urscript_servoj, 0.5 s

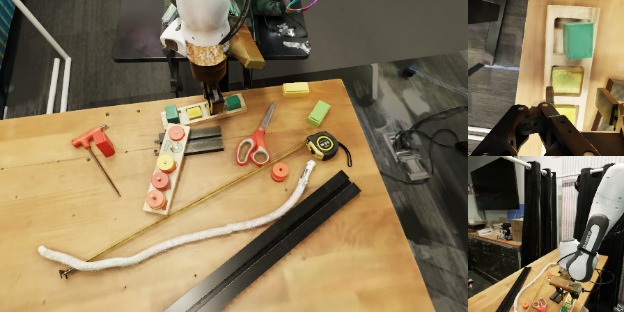R joints -2 12 7 -151 -9 164 83, 424 45 45, 1 -1 -100, 94 33 0, 45. Camera 864 103 642, -45 0 -89, -2 100 1
servoj([-0.0398, 0.2153, 0.1210, -2.6387, -0.1570, 2.8606, 1.4561])
rq_move(113)

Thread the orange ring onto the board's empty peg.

servoj([-0.0374, 0.3176, 0.2804, -2.2996, -0.1795, 2.6041, 0.8998])
rq_move(93)
